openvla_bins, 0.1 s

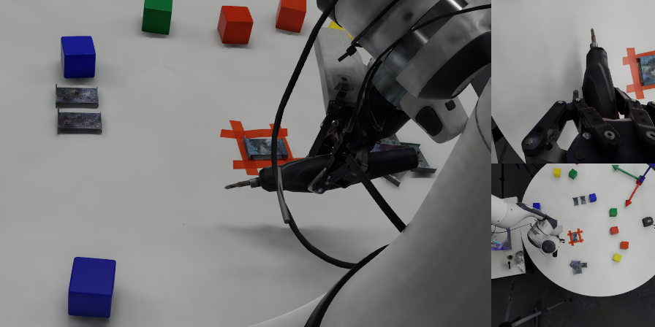R 93 12 867, -50 61 62, -1 -72 69, 43. Camera 701, 20 -68 -71

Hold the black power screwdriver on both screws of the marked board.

128 137 127 126 118 139 10
